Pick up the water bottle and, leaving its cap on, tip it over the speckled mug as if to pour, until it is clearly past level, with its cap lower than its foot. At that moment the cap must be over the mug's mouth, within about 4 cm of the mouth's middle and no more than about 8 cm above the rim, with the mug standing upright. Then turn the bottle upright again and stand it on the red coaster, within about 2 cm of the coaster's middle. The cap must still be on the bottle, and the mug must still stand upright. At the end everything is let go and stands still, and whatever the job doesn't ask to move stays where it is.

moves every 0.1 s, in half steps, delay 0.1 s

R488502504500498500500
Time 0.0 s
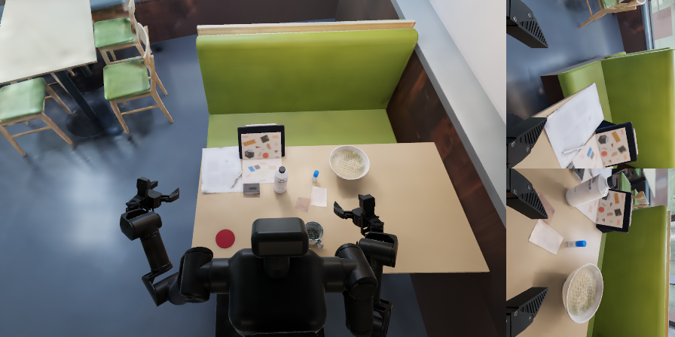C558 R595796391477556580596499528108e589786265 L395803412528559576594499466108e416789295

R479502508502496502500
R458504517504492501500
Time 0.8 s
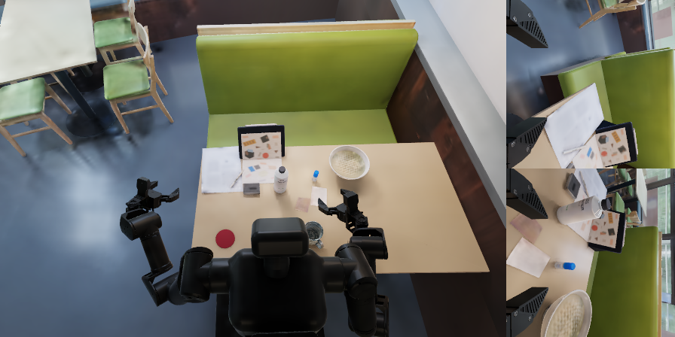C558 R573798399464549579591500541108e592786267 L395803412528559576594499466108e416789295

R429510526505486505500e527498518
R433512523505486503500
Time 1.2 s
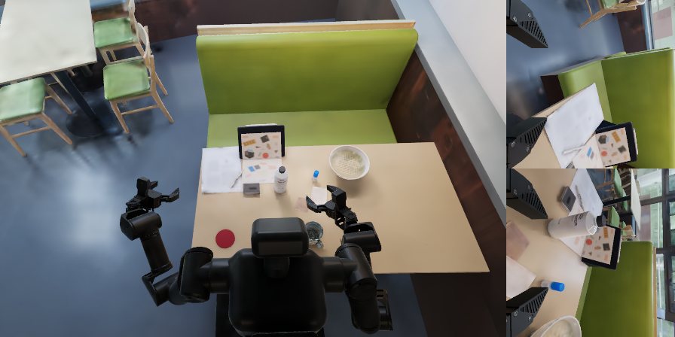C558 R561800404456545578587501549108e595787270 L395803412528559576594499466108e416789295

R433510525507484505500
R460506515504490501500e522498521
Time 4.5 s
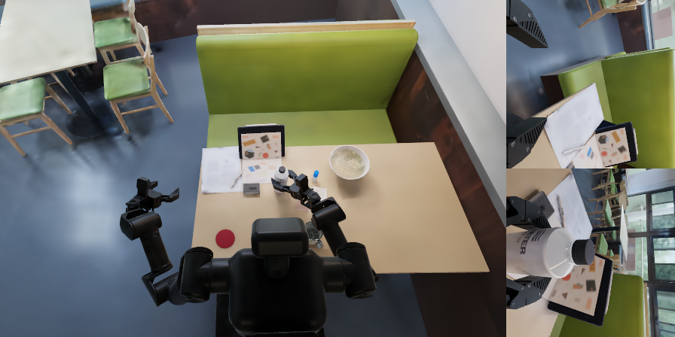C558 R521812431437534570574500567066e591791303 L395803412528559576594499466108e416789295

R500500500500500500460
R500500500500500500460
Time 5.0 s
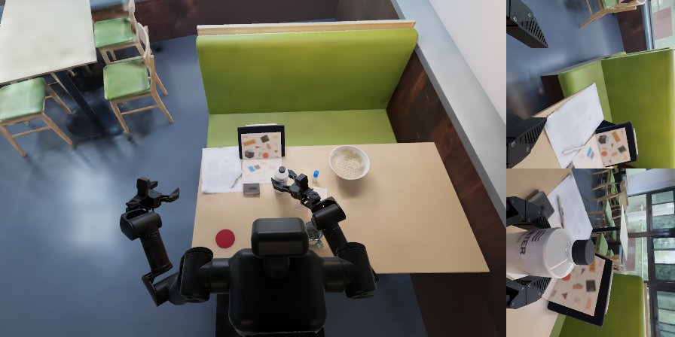C558 R520812430437535569574500567066e591791303 L395803412528559576594499466108e416789295

R500436502
R501412504
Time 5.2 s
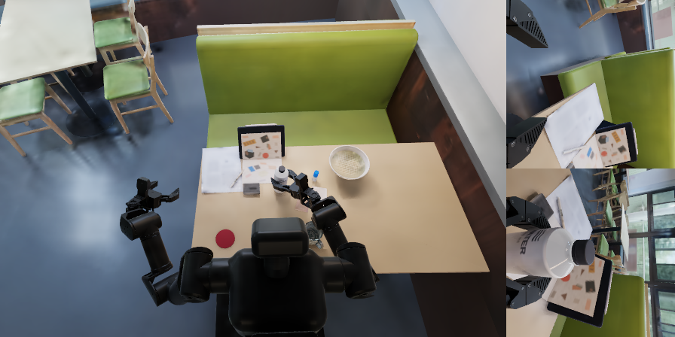C558 R520809430437536569574501567066e591791303 L395803412528559576594499466108e416789295

R501432506
R501468506e512494508
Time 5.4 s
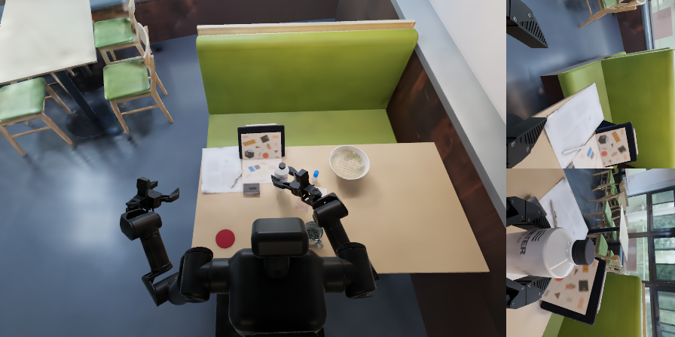C558 R520800430437534569574500567066e592791305 L395803412528559576594499466108e416789295

R502496502e511496502
hold
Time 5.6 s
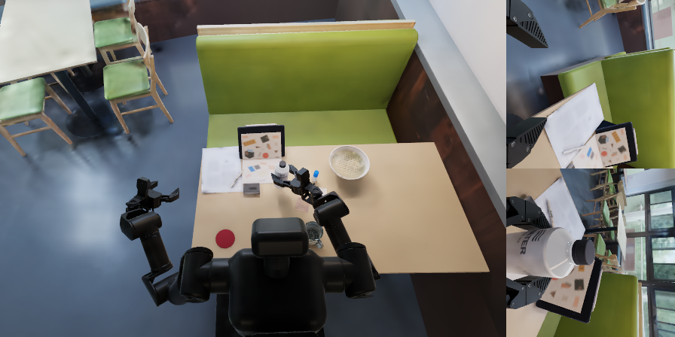C558 R520800430437535569574500567066e593790306 L395803412528559576594499466108e416789295

R500496502
R500496502
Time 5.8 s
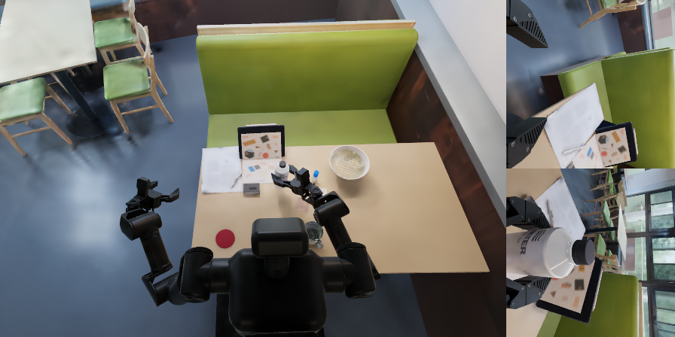C558 R520800430437535569574500567066e593790306 L395803412528559576594499466108e416789295

hold
hold
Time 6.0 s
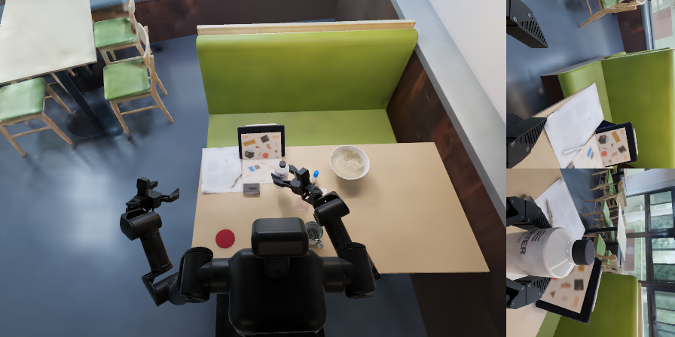C558 R520800430437534569574500567066e593790306 L395803412528559576594499466108e416789295

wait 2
R507494493503498495490
R514490486507498493490
R525484467513494484490
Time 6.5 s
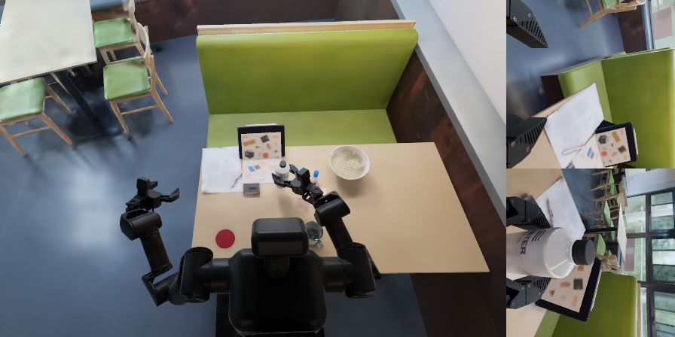C558 R521799430437534570574498568066e595790305 L395803412528559576594499466108e416789295

R537484455518492477490
R542484448522490472490
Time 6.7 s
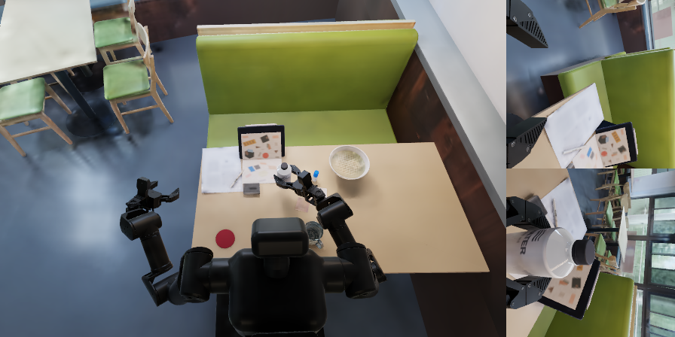C558 R524797427438534570572489569066e599788302 L395803412528559576594499466108e416789295

R544488446524490472490
R544490446524490472490
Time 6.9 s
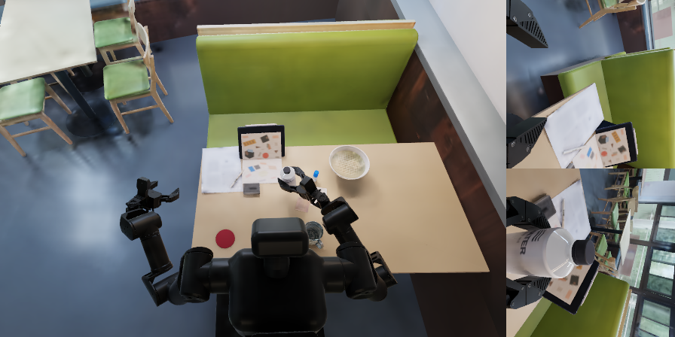C558 R530794420439534571566472570066e608784297 L395803412528559576594499466108e416789295

R546496446522490472490
R546496446524490474490
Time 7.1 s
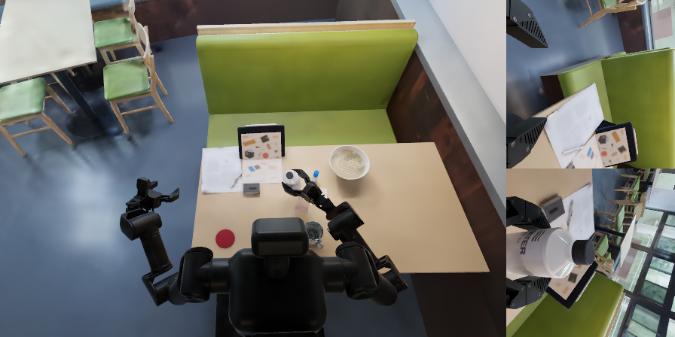C558 R534793415440534572560460569066e615780291 L395803412528559576594499466108e416789295

R546498446524490474490
R544504446524492474490
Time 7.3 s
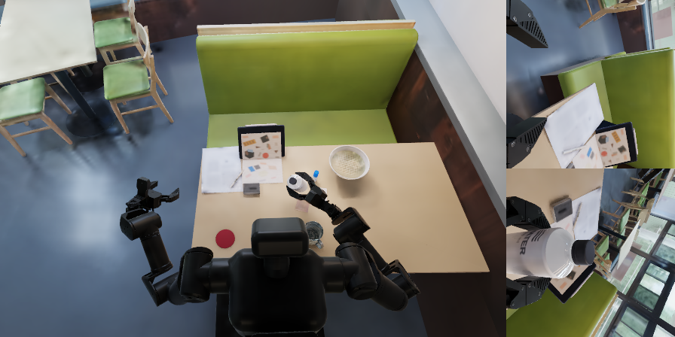C558 R538792411440533573555451567066e620776287 L395803412528559576594499466108e416789295

R544504450526492473490
R542506448524492474490
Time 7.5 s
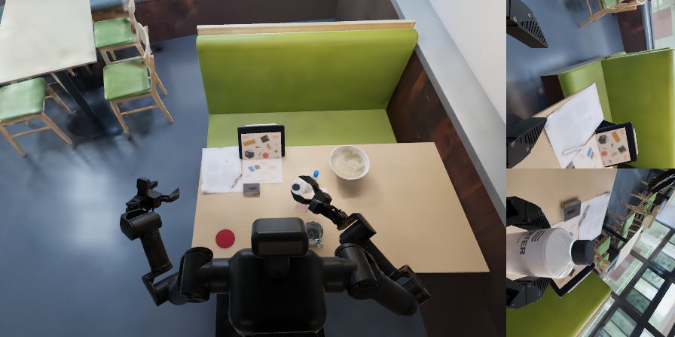C558 R542791406441531574548439563066e625770282 L395803412528559576594499466108e416789295

R543508452524492476490
R539506453524492476490
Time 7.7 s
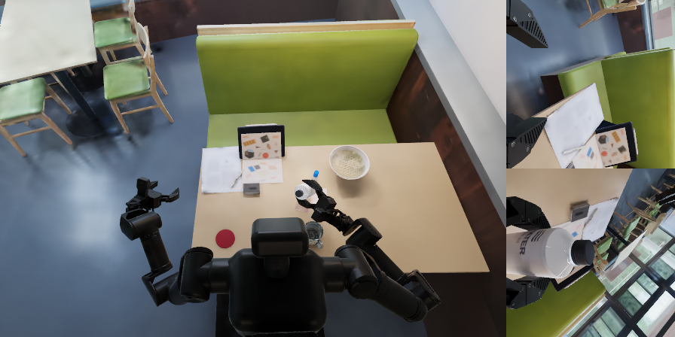C558 R546791402441528575540429558066e628764277 L395803412528559576594499466108e416789295

R541510457524494476490
R538508459526494475490
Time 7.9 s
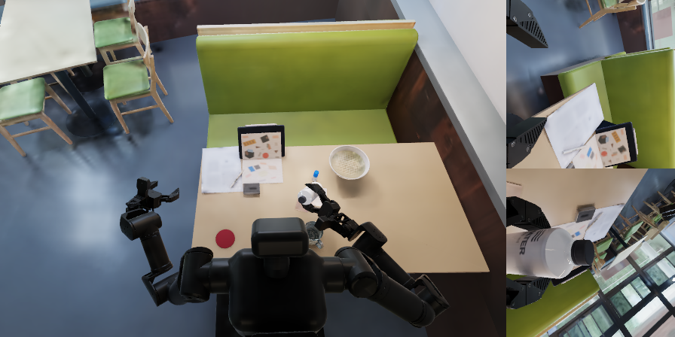C558 R549790397441526576531420551066e630759273 L395803412528559576594499466108e416789295

R538510461526494475490
R535508466527494477490
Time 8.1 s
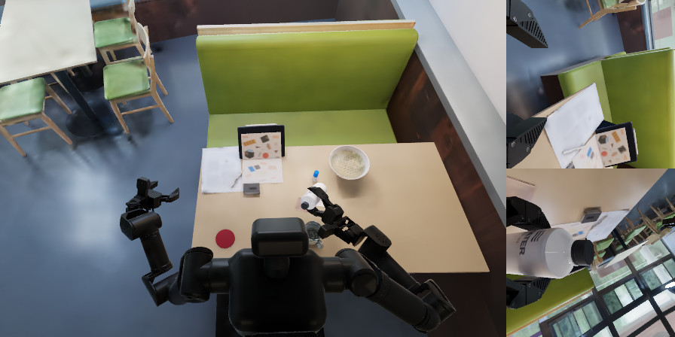C558 R553790392441522578520411541066e632755269 L395803412528559576594499466108e416789295

R533508468527496479490
R532508470529496479490
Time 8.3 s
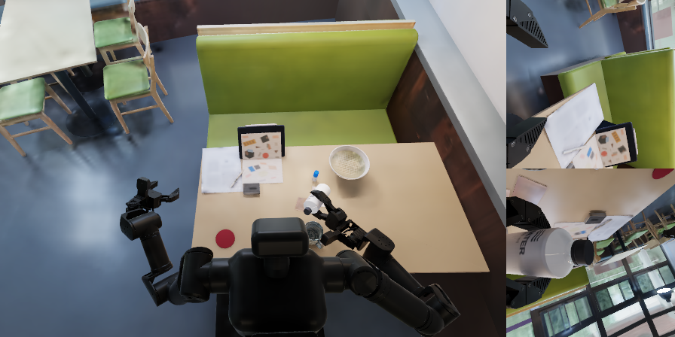C558 R556791390441519578514407533066e632753267 L395803412528559576594499466108e416789295

R528508475527496479490
R520506486514500487490
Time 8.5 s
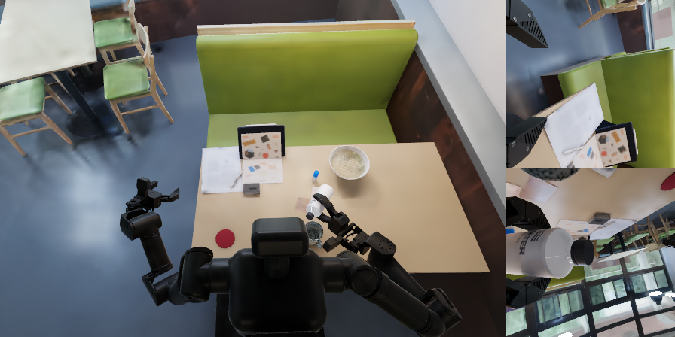C558 R559791386440514579504402521066e631751264 L395803412528559576594499466108e416789295

R516502489516500489490
R514498487522498486490
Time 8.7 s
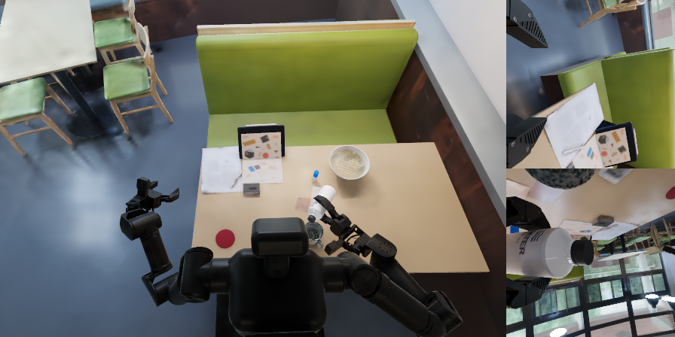C558 R560791385440513579501401517066e631751263 L395803412528559576594499466108e416789295

R514504489516500487490
R512502490518500487490
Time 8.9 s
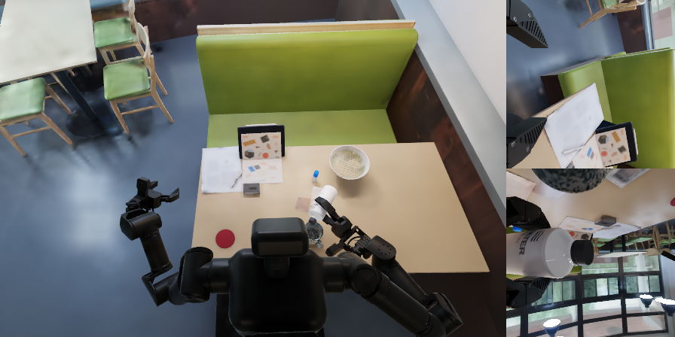C558 R561791384440510579495400508066e630751261 L395803412528559576594499466108e416789295

R515500491522500486490
R515502493520500486490
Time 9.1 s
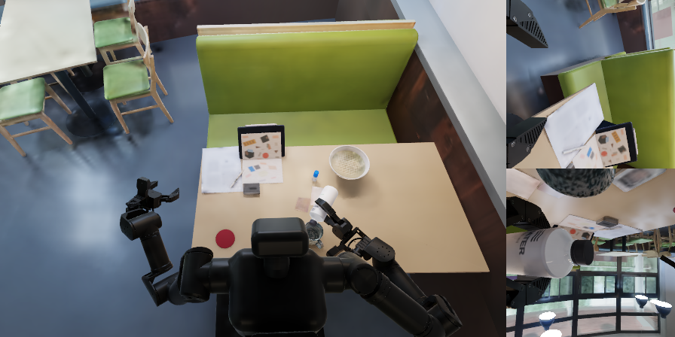C558 R562791382440506579490401500066e629751260 L395803412528559576594499466108e416789295

R511500494524502484490
R509498494530502483490
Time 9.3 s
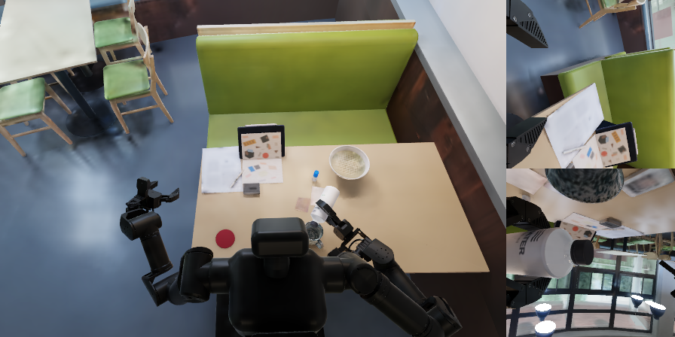C558 R562791382440504580485401494066e629752259 L395803412528559576594499466108e416789295

R508498497532500483490
R506498501531502481490
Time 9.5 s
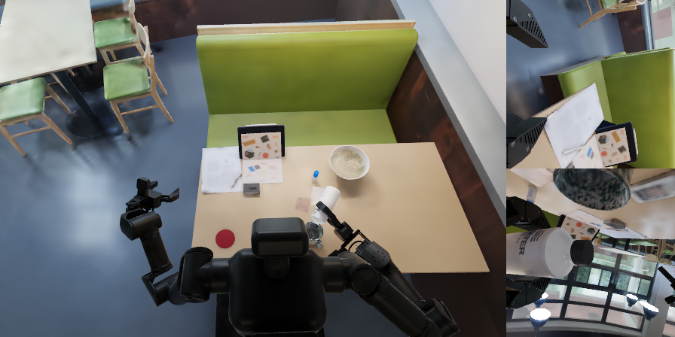C558 R563791381439499579479404483066e627753258 L395803412528559576594499466108e416789295

R505496503526502484490
R502494502520502488490
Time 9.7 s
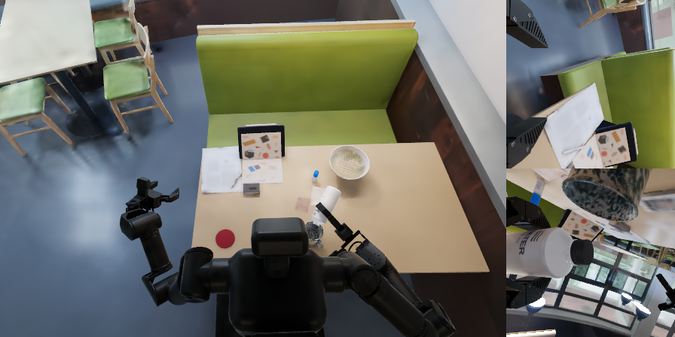C558 R563791381439495579472408473066e626755258 L395803412528559576594499466108e416789295

R505496503511502494490
R502498502
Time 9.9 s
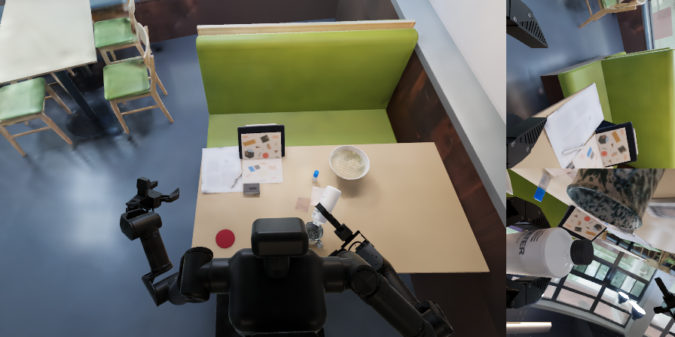C558 R563791381439493579468411467066e625756258 L395803412528559576594499466108e416789295

R502498502
R502496502
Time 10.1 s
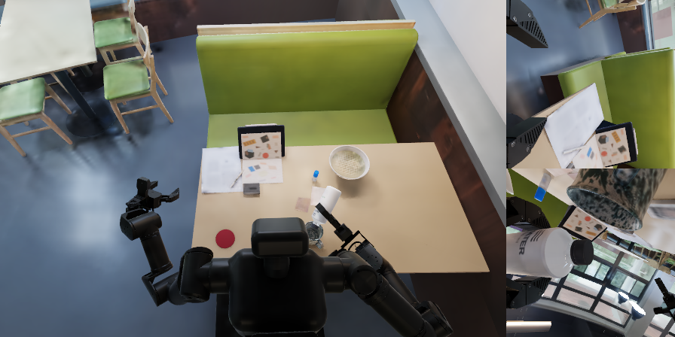C558 R563791381439492579468411467066e625757258 L395803412528559576594499466108e416789295

R502496502
R502496502
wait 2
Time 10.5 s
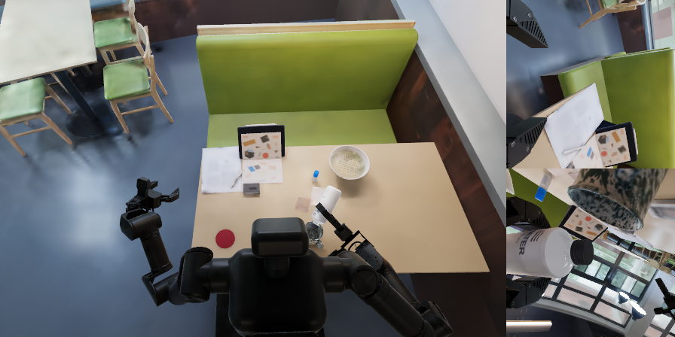C558 R563790381439492579468411467066e625756258 L395803412528559576594499466108e416789295

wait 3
R500500500494500503490
R502498500489500508490
R500498498480498514490
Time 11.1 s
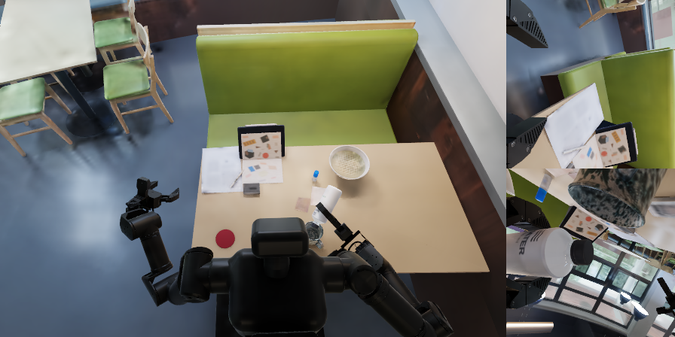C558 R564790381440493580470410469066e625756258 L395803412528559576594499466108e416789295

R498498500470498517490
R494496499469498519490
